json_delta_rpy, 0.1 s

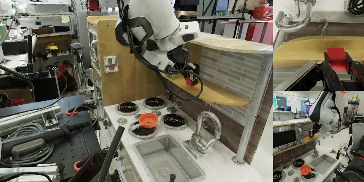R 695 49 281, 56 5 -83, -10 99 -1, 30. Camera 295 -485 534, 31 85 -42, 94 -34 0

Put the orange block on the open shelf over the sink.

{"arm": {"position": {"x": 0.4, "y": 0.0, "z": -2.8}, "grip": 0.00}}
